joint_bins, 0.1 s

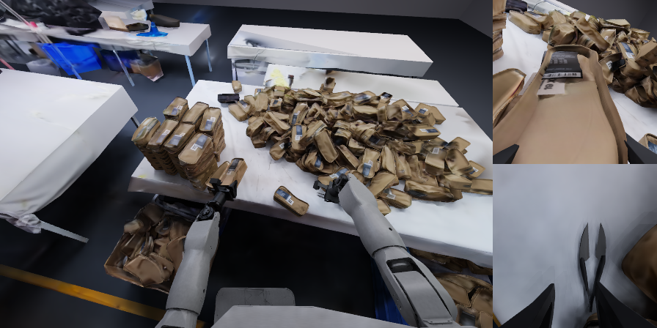R joints -16 -23 11 59 54 -20 64, 589 -388 40, 13 1 -99, 90 -42 11, 36. L joints -5 4 -4 -80 22 1 20, 609 139 165, 91 -38 -16, -30 -88 38, 61. Torso joints -135. Base. Camera 161 59 926, 60 0 -80, 1 -100 0

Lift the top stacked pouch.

127 128 129 125 129 128 126 92 128 128 128 128 128 128 128 58 128 128 128 128
